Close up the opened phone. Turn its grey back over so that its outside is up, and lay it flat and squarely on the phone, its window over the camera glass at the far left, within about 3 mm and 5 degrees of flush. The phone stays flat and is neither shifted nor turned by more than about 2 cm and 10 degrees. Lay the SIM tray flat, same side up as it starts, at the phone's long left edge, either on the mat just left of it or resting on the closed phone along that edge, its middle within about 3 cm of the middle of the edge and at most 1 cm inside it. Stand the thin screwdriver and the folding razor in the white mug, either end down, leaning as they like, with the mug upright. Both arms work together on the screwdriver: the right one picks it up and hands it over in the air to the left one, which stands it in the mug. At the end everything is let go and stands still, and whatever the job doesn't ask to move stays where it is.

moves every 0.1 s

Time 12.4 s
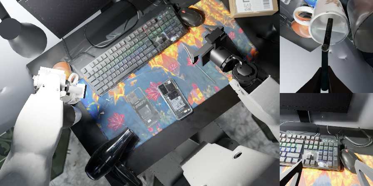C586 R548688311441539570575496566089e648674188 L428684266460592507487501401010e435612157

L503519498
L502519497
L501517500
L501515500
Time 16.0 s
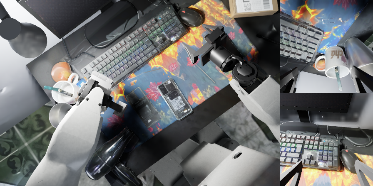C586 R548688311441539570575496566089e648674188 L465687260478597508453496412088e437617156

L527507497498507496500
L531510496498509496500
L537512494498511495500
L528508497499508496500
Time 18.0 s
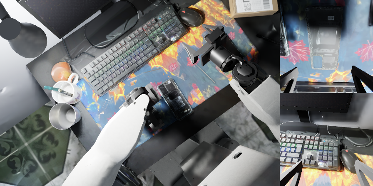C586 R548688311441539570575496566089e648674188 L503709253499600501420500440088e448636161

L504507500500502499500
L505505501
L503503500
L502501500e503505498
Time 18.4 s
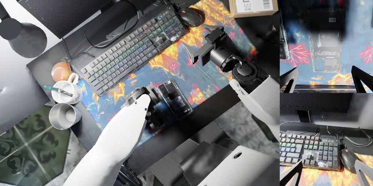C586 R548688311441539570575496566089e648674188 L504710253500600501419500441088e449637161

Le503505498
L502501499
hold
hold
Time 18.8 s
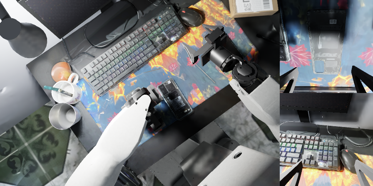C586 R548688311441539570575496566089e648674188 L504711253500600501419501441088e449638160

hold
L500503501
L500506501
L500508500
L501508499
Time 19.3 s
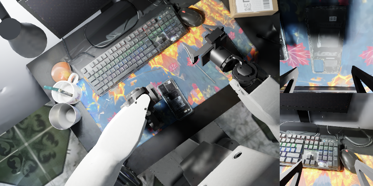C586 R548688311441539570575496566089e648674188 L504712253500600501419500441088e450639160

L501509499
L501509499
L501509499e506509497
L502509499e507509497
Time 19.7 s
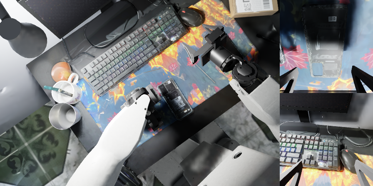C586 R548688311441539570575496566089e648674188 L503715253500600501419500441088e451640160

L504509498
L502507499
L501507500
L501509500
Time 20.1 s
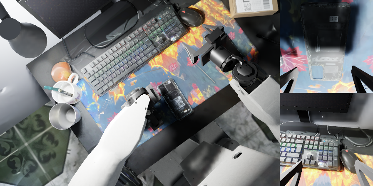C586 R548688311441539570575496566089e648674188 L503718254500600501419500441088e452642160

L502510499
L502509499
L502509499
L501509499
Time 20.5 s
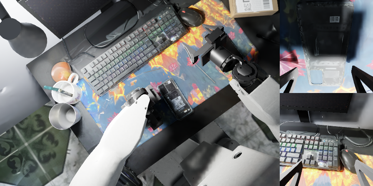C586 R548688311441539570575496566089e648674188 L503721253500600501419500441088e453643160

L501509499
L502507499e506508497
L502506499e506507497
L504506498
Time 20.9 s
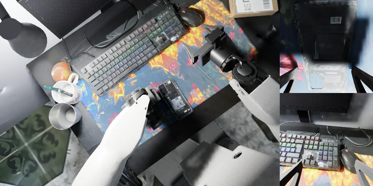C586 R548688311441539570575496566089e648674188 L504723253500600501419501441088e454645159

L502505499
L500503500
L501503500
L502504499
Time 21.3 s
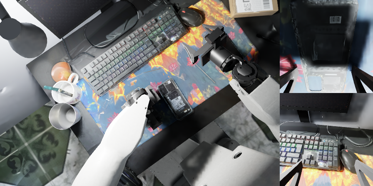C586 R548688311441539570575496566089e648674188 L503724253500600501419500441088e455645159

L502504499
L502504499
L502505499
L502506499
L502506499500500499495
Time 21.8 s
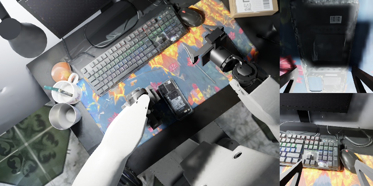C586 R548688311441539570575496566089e648674188 L503724254499600501419500441088e455645159

L500500500500500500495
L500500500500500500490
L501501500500500500490
L501501500500500500490
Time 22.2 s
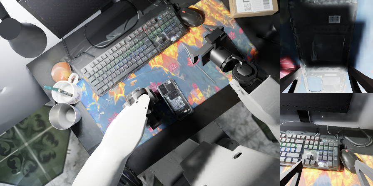C586 R548688311441539570575496566089e648674188 L503725253499600501419499441076e455645159

L501501500500500499490
L501501500500500499490
L501501500500500499490
L500501500500500500495
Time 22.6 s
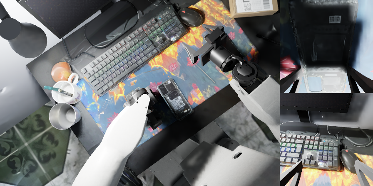C586 R548688311441539570575496566089e648674188 L503725253499600501419499441073e455645159

L500501500500500500495
L500501500500500500495
L500501500500500500505
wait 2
R498499493506495501500 L501487499501500498500
R497497487512489502500 L501474499502500497500
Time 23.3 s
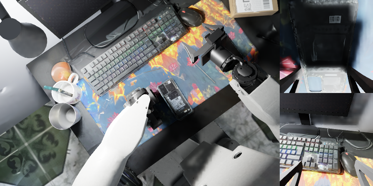C586 R547686311437534570573494568089e650673189 L505723253501600501419501442073e454645159

R499500482515486501500 L501474499505499493500
R501504482514486500500 L495479501508499492500
R499502482514487501500 L493485497509498491500
R497500482515487501500 L494488493508499491500
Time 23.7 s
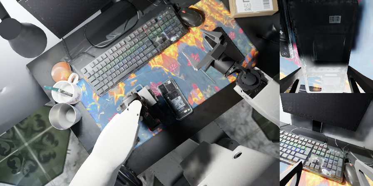C586 R546685304424518563560479577089e662668192 L505714255514598513421519442073e451641152

R498500482515486501500 L498489493508499490500
R498501481514486501500 L499489493507499490500
R499500483514487501500 L499489492507499490500
R497500482514486501500 L498488494508499490500
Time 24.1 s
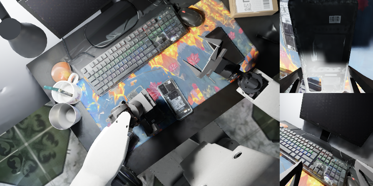C586 R544684297414503550546464581089e670665197 L506710254529592525426538444073e449639142

R497500482515486501500 L497488494508499491500
R498500483515487501500 L497489492508499491500
R497500483515487501500 L498489493508499490500
R497499483515486502500 L498489493508499490500
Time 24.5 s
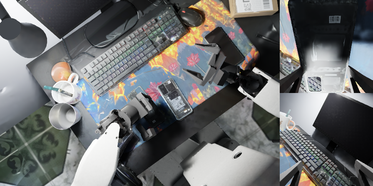C586 R543683290406493532531448579089e675664204 L505705253542583537434556449073e448636133

R497498484515486502500 L497490493507499491500
R497498485515487502500 L499489492507500491500e504498476
R496497485515487502500 L499489493508500491500e505499477
R496497484515487502500 L501490492508499490500
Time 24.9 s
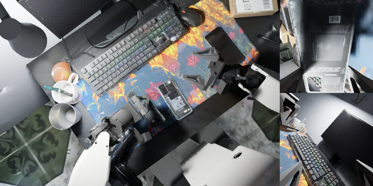C586 R542683282402486512518432571089e678663211 L505698253553571547444571457073e449635125

R496497485515487502500 L501492491507499490500
R496496485515487503500e506497531 L500491492507499490500
R495497485515486503500e507495537 L498490494507499490500
R496498485516485501500 L497489495508499490500
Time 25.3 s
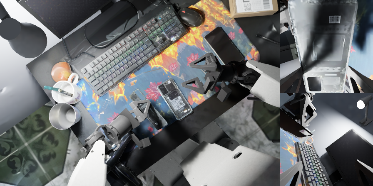C586 R540682275402482489508419558089e679662221 L506693251563555555457583466073e450634119

R496497488516487501500 L497491494508499491500
R494496487515487503500e501496535 L498492493507499491500
R493497485514487503500e502493542 L500491494507499490500
R495500484516485501500e502492545 L499490495507499490500
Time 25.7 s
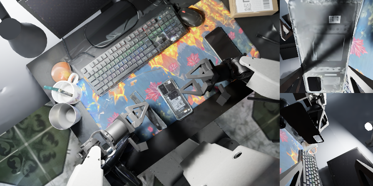C586 R537681267407484468502409542089e679661232 L506688250569538562471593476073e451633114

R495497491517486502500 L500490495508499491500
R492496490516486503500 L500491495508499491500
R491498487516486502500e495488551 L501491496507499490500
R491498488516486502500e493487550 L501491497507499490500
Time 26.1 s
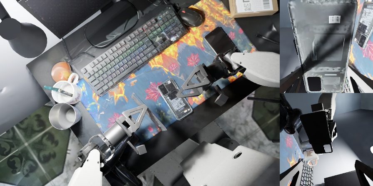C586 R535681260416489447499402522089e677659248 L506683249573519566485598488073e453634112

R491497494517487502500 L503490500508499490500
R488496495516488503500 L505491501508499490500
R487496492510492502500e487492534 L506496503505500494500
R488499490505495501500e491491530 L509499505502500497500
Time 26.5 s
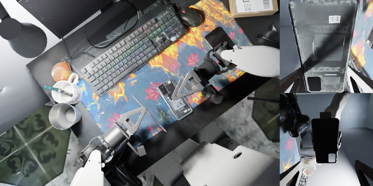C586 R530680256424497435500400505089e673656261 L507681248573505568497600496073e454636112

R491499497504498500500 L508499506502500498500
R492498500503499500500 L506499504
R493499497e495491519 L504500504501500499500
R493498496501499501500e495488524 L504500503
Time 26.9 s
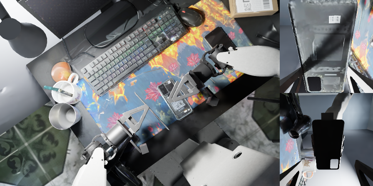C586 R528681253425498434499400503089e671654267 L509680250574502568499600498073e455638113

R495498497502498501500 L504500503501500499500
R493496504503500501500 L504499503
R494498500e495490519 L504500503
R497500498e497490517 L503500502
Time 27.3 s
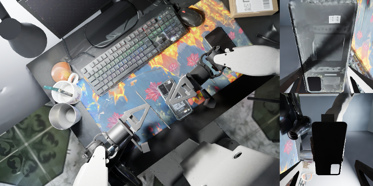C586 R526681251426499433500400501089e670652272 L510680251574500568500600499073e455639114

R499499502
R498495509
R499498503
hold
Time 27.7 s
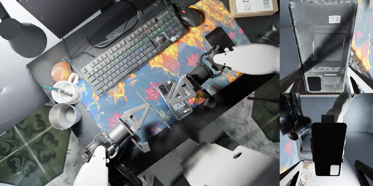C586 R526680252426500433500400500089e669651275 L510680251573501568500600499073e456639114

hold
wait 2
R491500493
R484500487
R482499485500500499500e486504508
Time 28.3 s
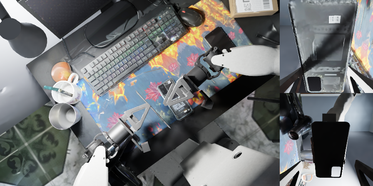C586 R522681250426500433499400501089e668652275 L510680251573501568500600499073e456639114

R488497489e490497513
R491497495
R490497502
R491499495
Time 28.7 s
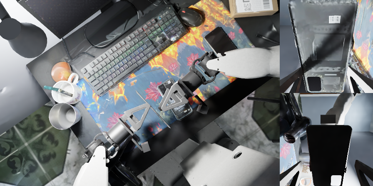C586 R519680247426501433499400500089e664652277 L510680251573501568500600499073e456639114

R492500493e492498509
R493500493e492496512
R493499497
R492497502
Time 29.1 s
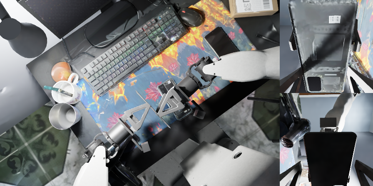C586 R516680244426500433499400501089e662652279 L510680251573501568500600499073e456639114

R493499498
R497500498500500499495e496498505
R498499499500500500495e497497506
R499500501501500500490
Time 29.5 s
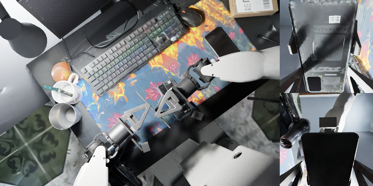C586 R515681243426500433498400501082e660652280 L510680251573501568500600499073e456639114

R500501502501500500490
R500500501500500500490
R500500500500500500490
R500500500500500500490
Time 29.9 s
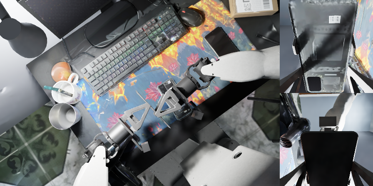C586 R515680243426500433499400501073e660652280 L510680251573501568499600499073e456639114

R500500500500500500490
R500500500500500500495
R500500500500500500495
R500500500500500500495
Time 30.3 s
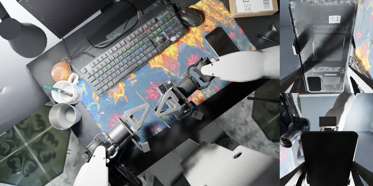C586 R515680243426500433499400501073e660652280 L510680251573501568499600499073e456639114

R500500500500500500505
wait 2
L500500500501500499514
L500500500501500499513
L500500500500500500510
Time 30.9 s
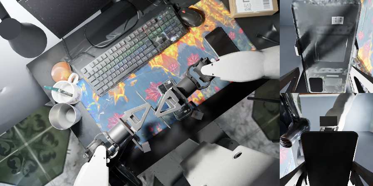C586 R515680243426500433499400501073e660652280 L510680251574500568501600500084e456640114

hold
hold
hold
R507502506503500496500 L488501491499499501500
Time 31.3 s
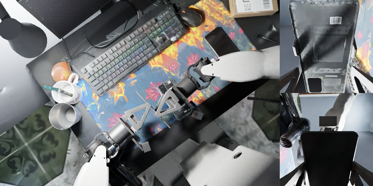C586 R515681243426501433498400501073e661651281 L510680251574500568500600499085e455639113

R514504513506501492500 L476502481497498503500
R514503515506501493500 L475503481496498504500
R511504514508501491500 L476507487492497508495
R510509510510502487500e507479516 L481508494488496511495
